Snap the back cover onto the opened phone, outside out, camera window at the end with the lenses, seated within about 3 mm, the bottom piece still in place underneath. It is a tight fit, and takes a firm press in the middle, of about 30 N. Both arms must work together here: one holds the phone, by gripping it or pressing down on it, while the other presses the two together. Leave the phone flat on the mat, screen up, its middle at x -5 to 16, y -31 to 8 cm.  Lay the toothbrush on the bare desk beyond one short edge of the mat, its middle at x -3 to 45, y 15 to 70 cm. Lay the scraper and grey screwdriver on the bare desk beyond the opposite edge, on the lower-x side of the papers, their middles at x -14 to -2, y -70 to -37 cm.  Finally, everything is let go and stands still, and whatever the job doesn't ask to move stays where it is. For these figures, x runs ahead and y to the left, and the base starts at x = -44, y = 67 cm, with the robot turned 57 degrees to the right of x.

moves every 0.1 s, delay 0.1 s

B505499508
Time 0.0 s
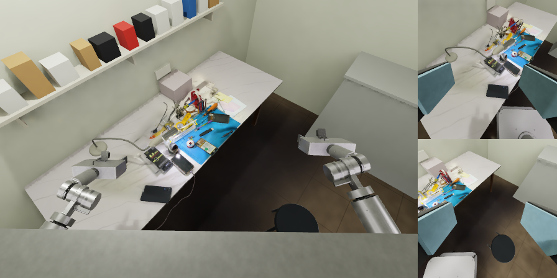C556 R606669367504567574600499496083e607633251 L404687352501570571600500498082e397636236 E500556

L500498502 B509497512
L500498502 B514495516
B518494519
B520494519
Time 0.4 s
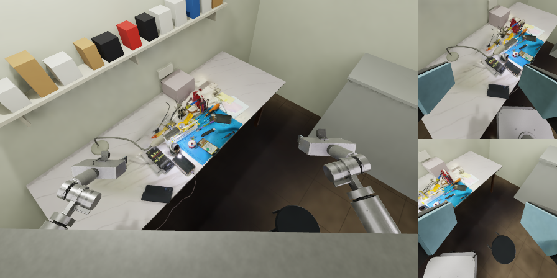C556 R606669367503567574600499497083e607633251 L403687352501570571600500499082e397636236 E500556

B520494520
B520493520
B520493520
B520493520
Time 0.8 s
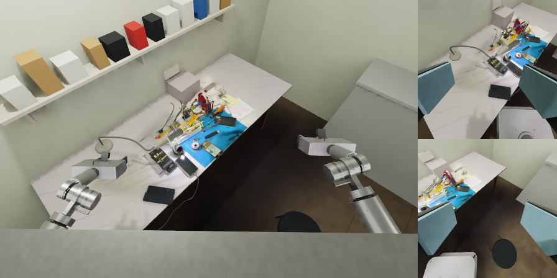C556 R606667369503567574600499497083e607631253 L404685354501570571600500499082e398634238 E500556

B520493520
B520493519
B520493519
B520493519
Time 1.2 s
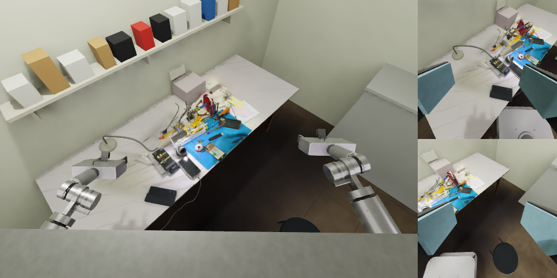C556 R603665367503567574600499497083e604629251 L401683351501570571600500499082e395632236 E500556

B520493520
B520493520
B520493520
B520493520
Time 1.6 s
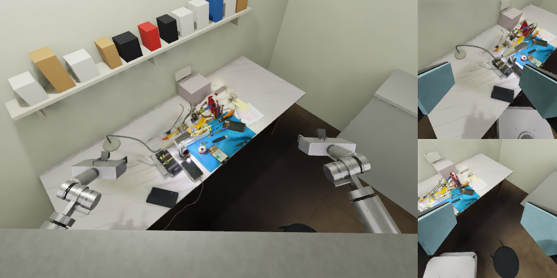C556 R605671361504567574600499496083e605635245 L402690347501570571600500498082e395638231 E500556

B520493520
B520493520
B520493519
B520493520
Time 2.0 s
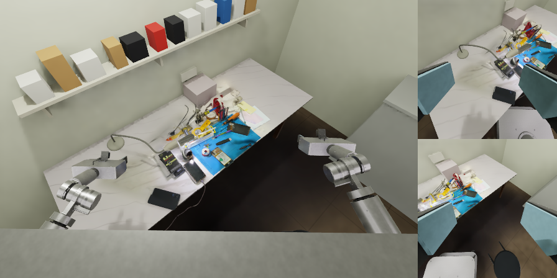C556 R603673368503567574600499498083e606637251 L401692350500570571600500500082e396640235 E500556

B520493520
B520493520
B520493520
B520493520
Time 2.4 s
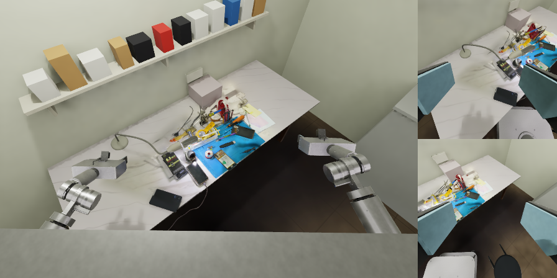C555 R603665367504567574600499496083e604628251 L401683352501570571600500498082e395632237 E500556

B520493519
B520493519
B520493520
B520493520
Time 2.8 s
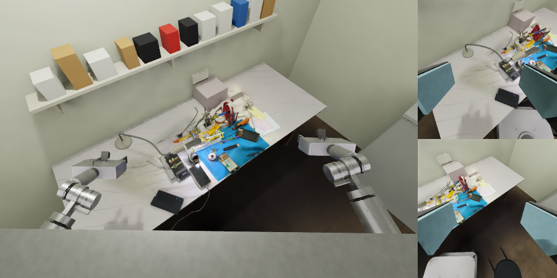C556 R606667368503567574600499497083e607630251 L404685352501570571600500499082e398633236 E500556

B520493520
B520493520
B520492520
B520492519
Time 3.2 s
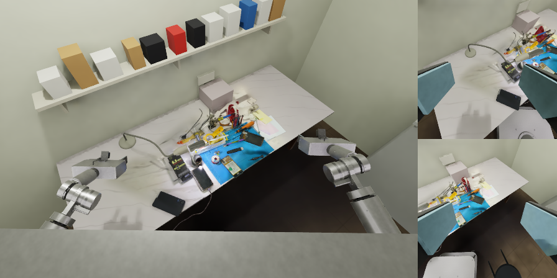C556 R605669367503567574600499497083e606633251 L402687352501570571600500499082e396636236 E500556

B520492520
B520493520
B520493520
B519493520
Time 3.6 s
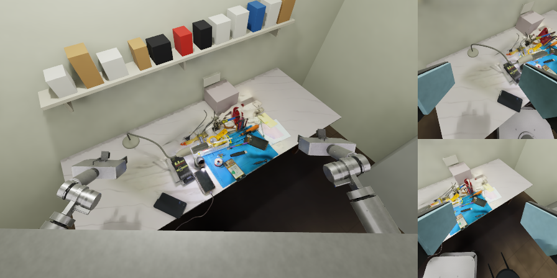C556 R605667369503567574600499497083e607631252 L403685352500570571600500499082e397634237 E500556

B519493519
B519493519
B520493519
B520493520
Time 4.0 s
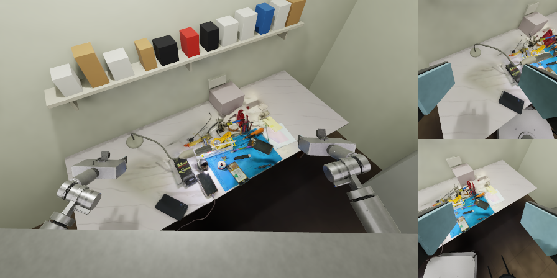C556 R606667362504567574600499496083e607630246 L404685348501570571600500498082e397634233 E500556

B520493520
B520493520
B520493520
B520493520
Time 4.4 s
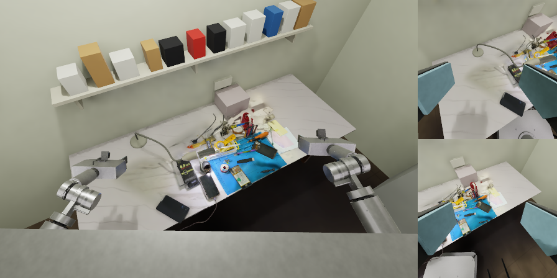C555 R605668368504567574600499496083e606632252 L403686353501570571600500498082e396635238 E500556

B520493520
B520494519
B520494519
B520494520
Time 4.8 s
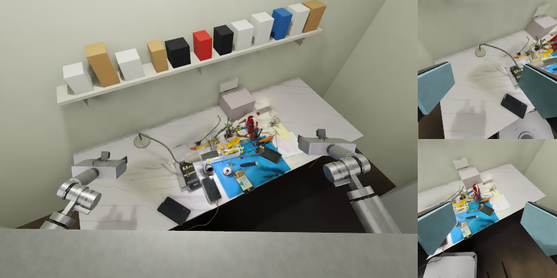C555 R605670366503567574600499496083e607634250 L403688351501570571600500499082e397637235 E500556

B520494520
B520494520
B520494520
B520494520
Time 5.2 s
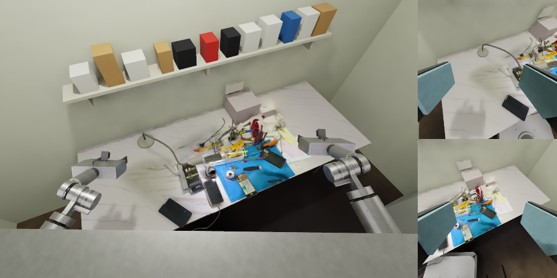C555 R605674369503567574600499497083e607637253 L403692353501570571600500499082e397641238 E500556

B521493519
B521493519
B521493519
B520493520
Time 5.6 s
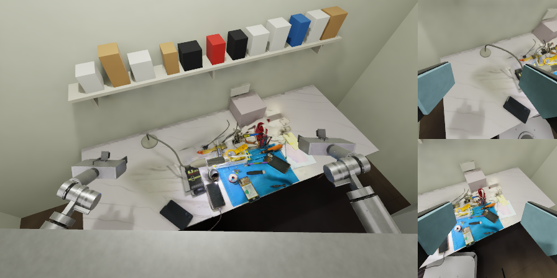C555 R604664371503567574600499497083e606628255 L402682354500570571600500499082e397631239 E500556

B520494520
B520494520
B520494520
B520494520
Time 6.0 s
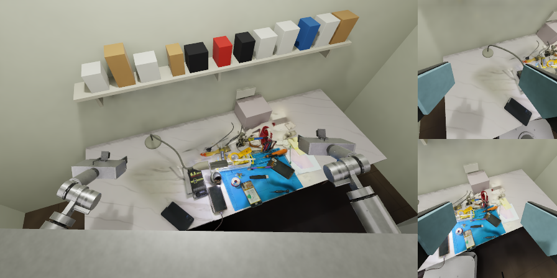C555 R605667367503567574600499497083e607630251 L403685351501570571600500499082e397633236 E500556

B520493520
B520493520
B520493520
B520493519
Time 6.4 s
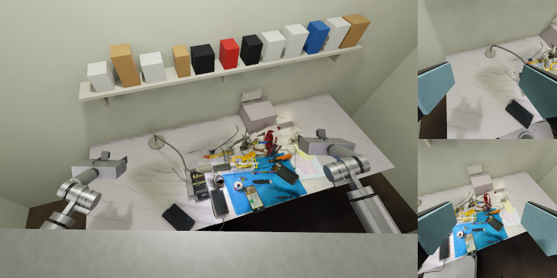C556 R605672367503567574600499497083e606636251 L402690351501570571600500499082e397639236 E500556

B520493519
B520493520
B520493520
B520493520
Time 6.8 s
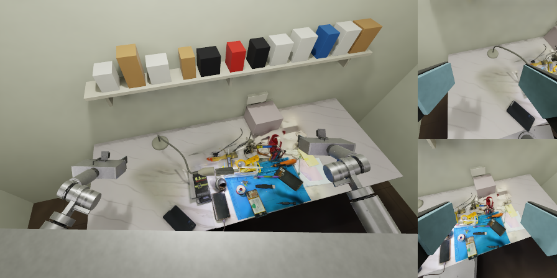C556 R604668370503567574600499498083e606632253 L402686352500570571600500500082e397635237 E500556

B520493520
B520493520
B520493520
B520493519
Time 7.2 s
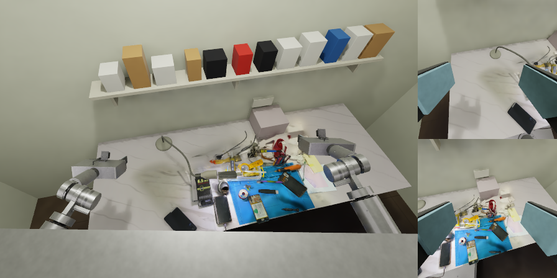C556 R602667363504567574600499496083e603631247 L400685349501570571600500498082e393634233 E500556

B520493520
B520493519
B520493520
B520493520
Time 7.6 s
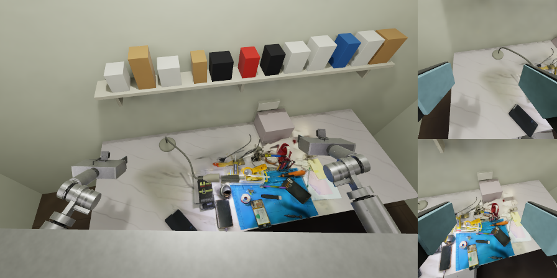C555 R604668370503567574600499497083e606631254 L402686353500570571600500499082e396635238 E500556

B520493520
B520493520
B520493520
B516490514
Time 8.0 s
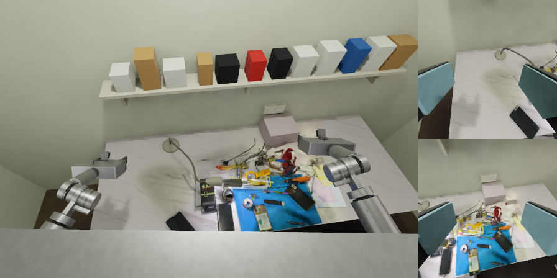C555 R604665369504567574600499495083e604628253 L402683357502570571600500497082e394632241 E500556

B513486508
B509483504
B507481502
B505480501
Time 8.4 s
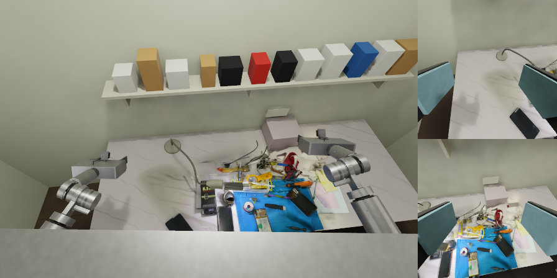C555 R606669365504567574600499496083e606633249 L404687352501570571600500498082e396636236 E500556

B505480500
B505480500
B505480500
B505480500
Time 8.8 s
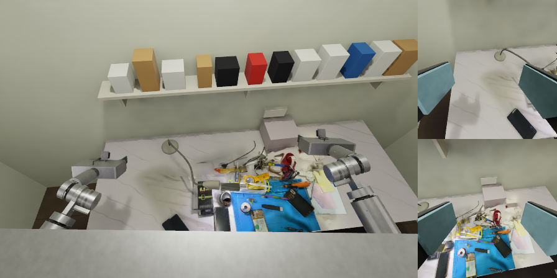C555 R606669366504567574600499496083e606633249 L404687352501570571600500498082e396636237 E500556

B505480500
B504479500
B504479500
B504479500
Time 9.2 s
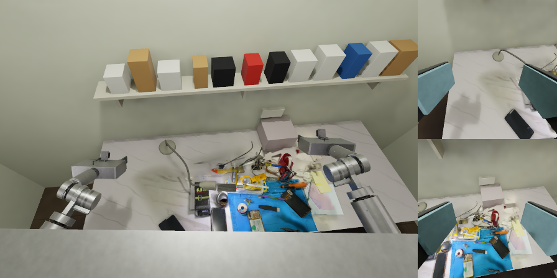C555 R603670371503567574600499497083e604634254 L401688355501570571600500499082e395637239 E500556

B505479500
B505480500
B505480500
B505480500
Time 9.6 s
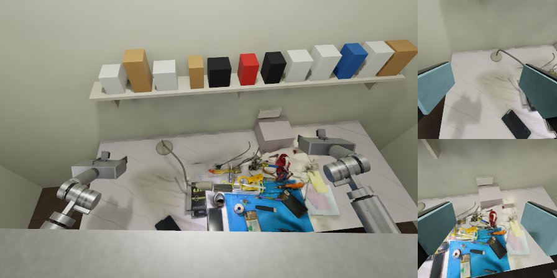C556 R606668365504567574600499496083e607632248 L404686350501570571600500498082e397635235 E500556

B505480500
B505479500
B505479500
B505479500
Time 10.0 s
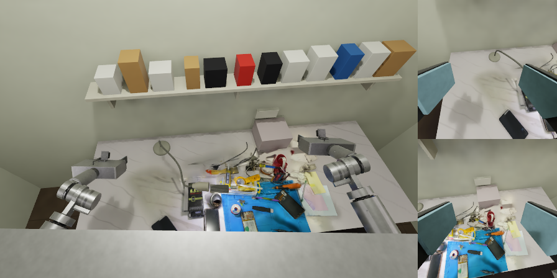C556 R607669368503567574600499497083e609632252 L405687351500570571600500500082e399636236 E500556

B505479500
B505480500
B505480500
B504480500
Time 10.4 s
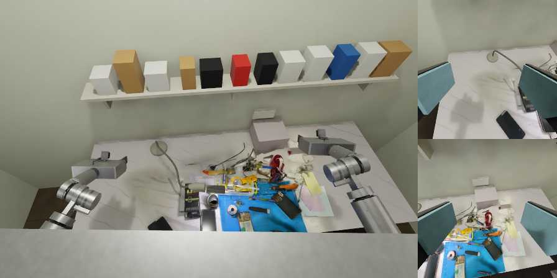C556 R605670365504567574600499496083e605634249 L402688351501570571600500498082e395637236 E500556

B504480500
B504479500
B505479500
B505479500
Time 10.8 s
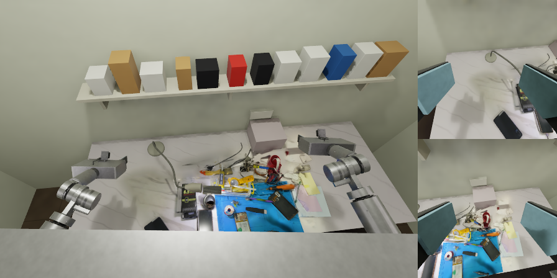C556 R606669364503567574600499497083e607633247 L404687348501570571600500499082e398636233 E500556

B505479500
B505480500
B505480500
B505480500
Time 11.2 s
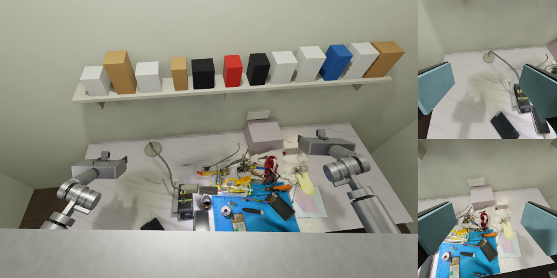C556 R607667369503567574600499496083e608631253 L405686354501570571600500499082e398634239 E500556

B505480500
B505479500
B505479500
B505479500
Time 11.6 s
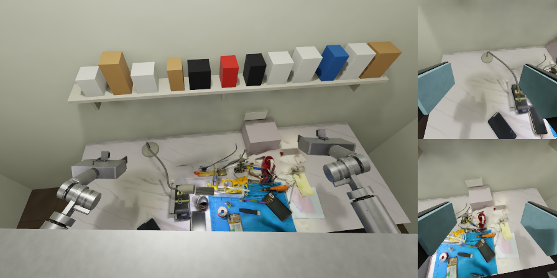C555 R605666368503567574600499496083e606630252 L403684353501570571600500498082e396633238 E500556

B504479500
B504480500
B504480500
B505480500
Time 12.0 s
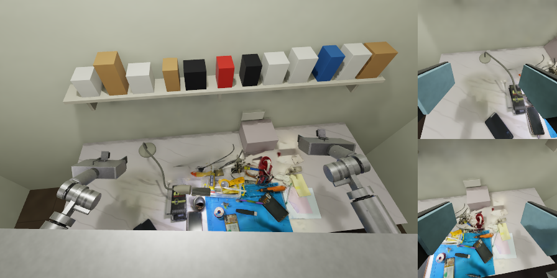C556 R604668366504567574600499496083e605632249 L402686351501570571600500498082e395635236 E500556

B505480500
B505479500
B505479500
B505479500
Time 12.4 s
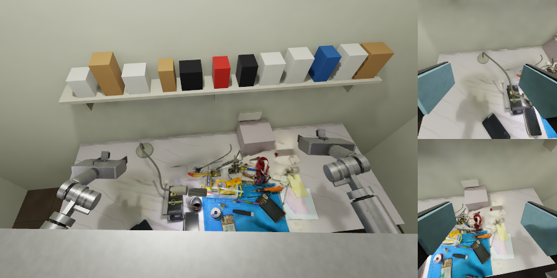C555 R603669370504567574600499495083e603632253 L401687357502570571600500498082e393636241 E500556

B505479500
B505480500
B505480500
B505480500
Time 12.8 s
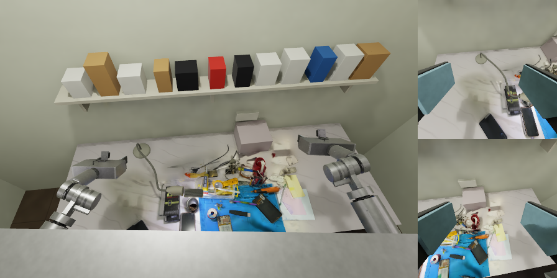C555 R606666368504567574600499496083e606630251 L404685354502570571600500498082e396633239 E500556

B505480500
B504479500
B504479500
B504479500
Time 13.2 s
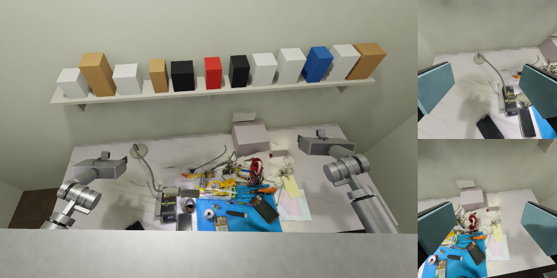C555 R604671369504567574600499496083e605635253 L402689355501570571600500498082e395638239 E500556

B505479500
B505480500
B505480500
B505480500
